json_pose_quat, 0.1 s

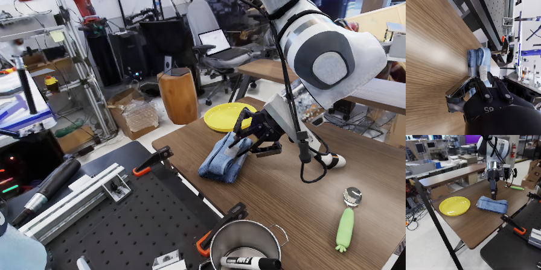R 491 39 50, -55 54 -64, -28 60 75, 26. Camera 183 -330 411, 43 73 -54, 80 -58 -15
{"arm": {"position": [0.491, 0.039, 0.050], "rotation": [0.207, 0.250, -0.870, -0.372], "gripper": 0.026}}

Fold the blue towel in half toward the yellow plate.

{"arm": {"position": [0.499, 0.015, 0.060], "rotation": [0.206, 0.254, -0.874, -0.360], "gripper": 0.045}}
